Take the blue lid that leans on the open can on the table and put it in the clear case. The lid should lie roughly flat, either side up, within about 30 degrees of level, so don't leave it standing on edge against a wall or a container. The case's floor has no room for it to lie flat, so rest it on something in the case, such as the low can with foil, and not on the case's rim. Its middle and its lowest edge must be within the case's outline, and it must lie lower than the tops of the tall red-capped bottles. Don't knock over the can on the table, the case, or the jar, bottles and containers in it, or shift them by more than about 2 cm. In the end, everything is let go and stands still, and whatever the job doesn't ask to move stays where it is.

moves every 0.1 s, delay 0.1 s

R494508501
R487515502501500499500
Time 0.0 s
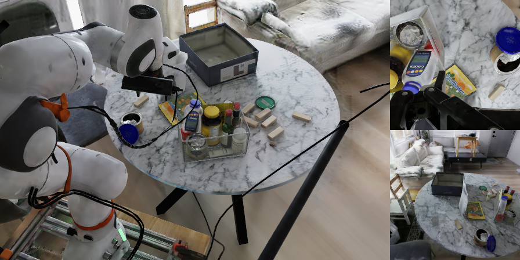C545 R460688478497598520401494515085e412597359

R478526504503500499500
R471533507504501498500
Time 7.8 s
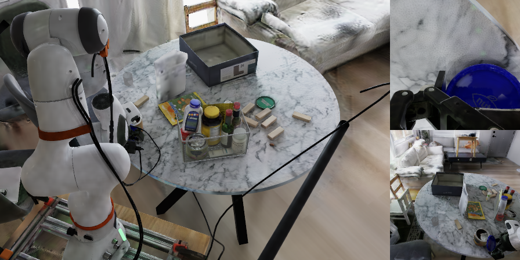C545 R427761497505594535401500515085e416606442

hold
hold
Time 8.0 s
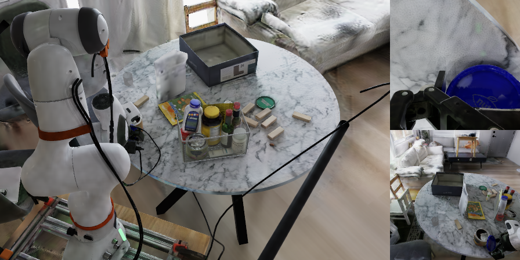C545 R427761497505594535401500515085e416606442

R501500501501500500475
R500500501501500500475
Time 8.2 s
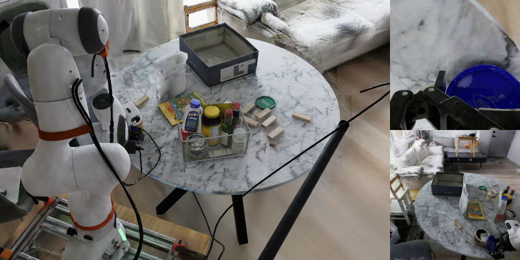C545 R427761497505594535401500515083e416606442

R500500501501500500478
R500500501501500500483
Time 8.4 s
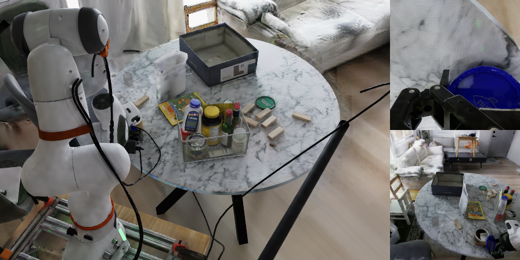C545 R427761497505594535401500515076e416606442

R500500501501500500483
R500501501501500500483
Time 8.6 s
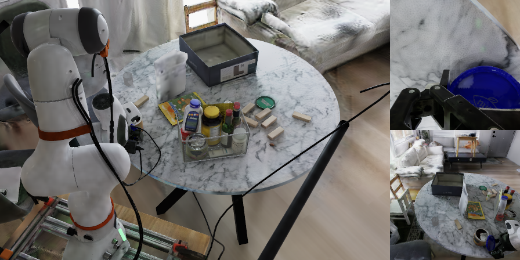C545 R427761497505593535401500515076e416606442

hold
hold
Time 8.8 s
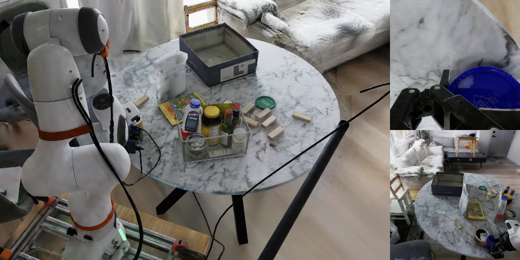C545 R427761497505593536401500515076e416606442

hold
hold
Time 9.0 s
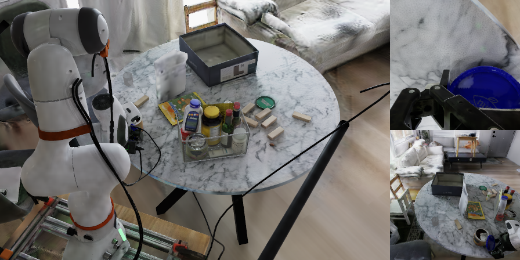C545 R427761497505593536401500514076e416606443

hold
hold
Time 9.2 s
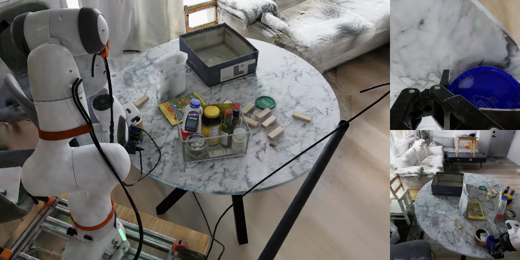C545 R427761497505593536401500514076e416607443

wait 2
R501489498
R502478495
R508457490498499501490
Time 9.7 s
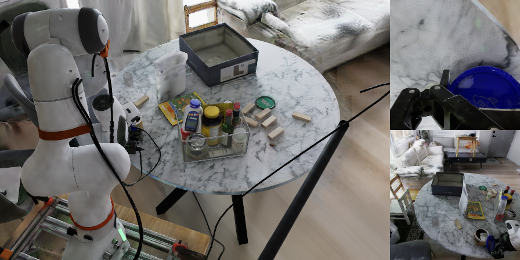C545 R427761497505593536401500514076e416606442

R514437485496498501490
R522422481492495505490
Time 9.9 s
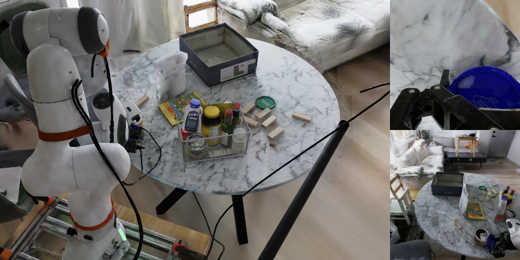C545 R428759497505593536401500514076e416605441

R514434482494496506490
R512432477491494510490e554469374
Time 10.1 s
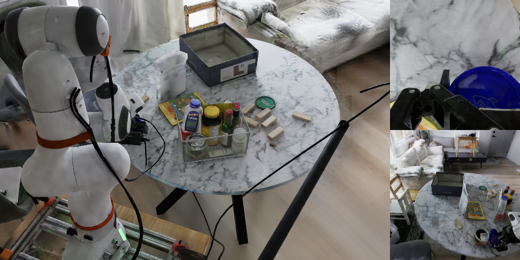C545 R434749497507594533401502513076e421597426

R513434474488491513490
R520431474486489514490
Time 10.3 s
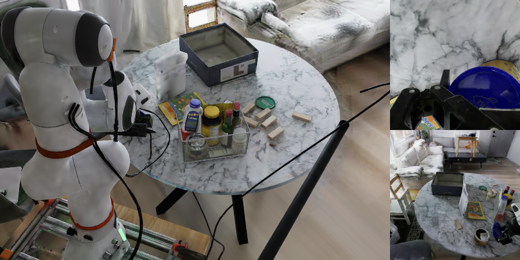C545 R438742496505595531401501512076e425593416

R531430477487489514490
R539432479487488514490
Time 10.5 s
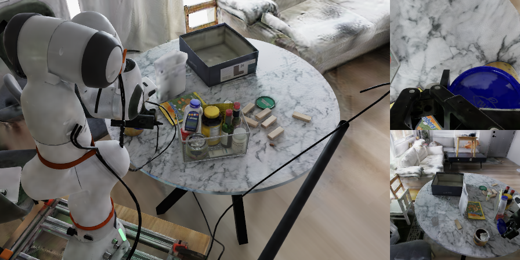C545 R443732491497598521400496507076e434591397

R541448480489489513490
R541463482489490511490
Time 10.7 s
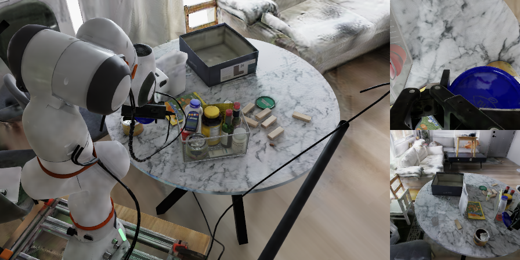C545 R450723489491598515400490502076e440592385

R538476483489491510490
R524486489491493508490
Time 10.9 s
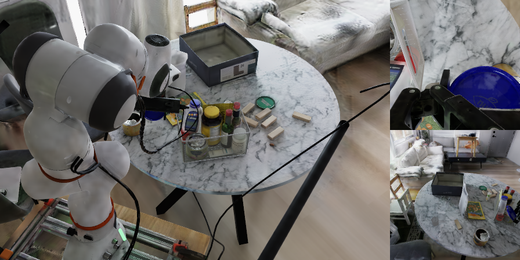C545 R458718485486599510401486498076e443593379

R523492491491494508490
R526496492490493508490
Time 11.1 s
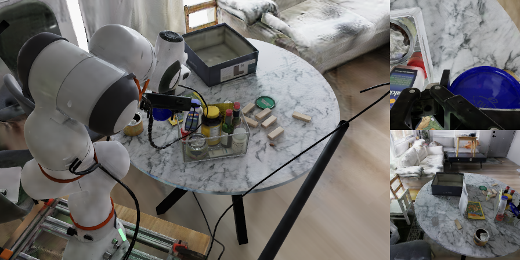C545 R463716483483598506402483496076e444594379

R533499490489493508490
R528499494491494506490
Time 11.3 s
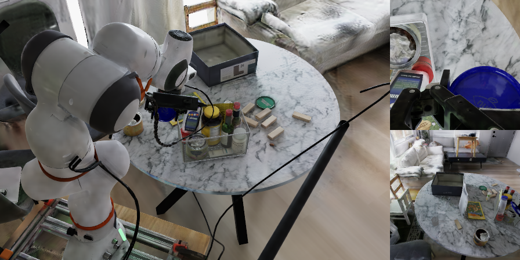C545 R468716481479598502402479494076e444594381

R529500495491494506490
R527501495490494506490
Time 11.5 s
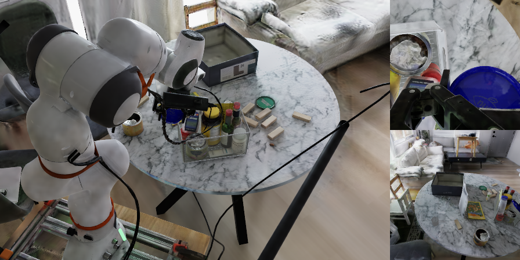C545 R472716480477597499403477492076e445593384

R527501495490494506490
R526500496491495505490
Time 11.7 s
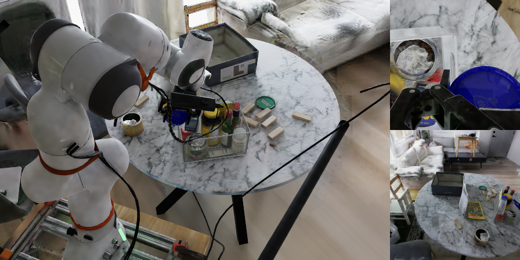C545 R477717478474596494404474490076e444593391

R522499498492495503490
R513497501494496502490
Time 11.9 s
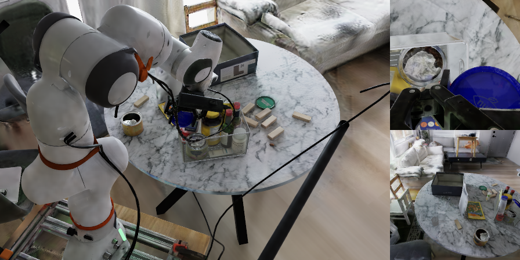C545 R482718476472596491405471489076e442592397

R509497501494496502490
R506497501495497502490
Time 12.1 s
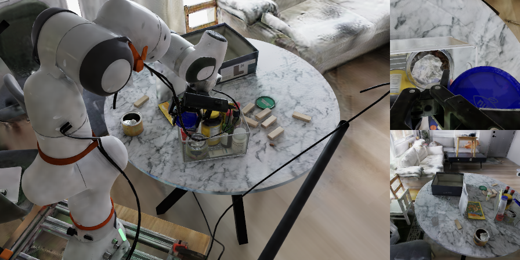C545 R485718476472595488405470489076e439592404

R506497501495497503490
R507497501495497502490
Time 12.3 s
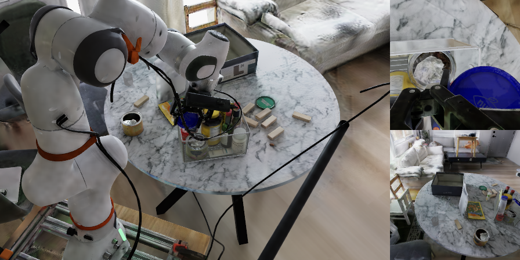C545 R486719475471595487406469488076e436592409

R507497501496498502490e479508538
R507497500496498502490e484509533
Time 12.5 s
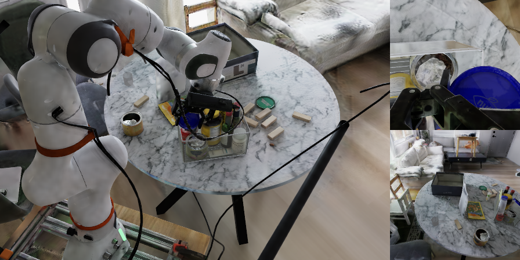C545 R487719475471594485406469487076e432593415

R505496501497498503490
R501495503498499504490
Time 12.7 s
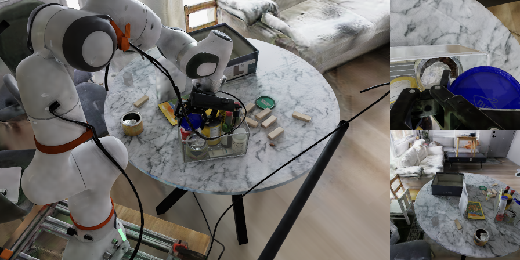C545 R489720474472594483406470487076e430594418

R498494505499499504490
R495494506499500503490
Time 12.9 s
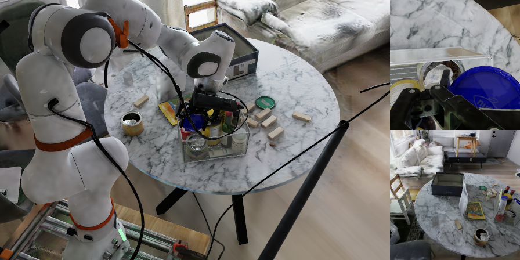C545 R491720473472594482406469487076e429595422

R493493507500500503490
R492493508500500503490
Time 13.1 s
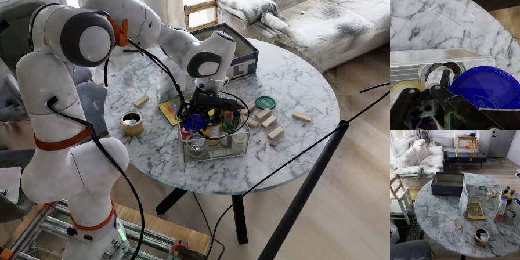C545 R491720473472594481406469487076e429595423

R492493508500500504490
R493494507
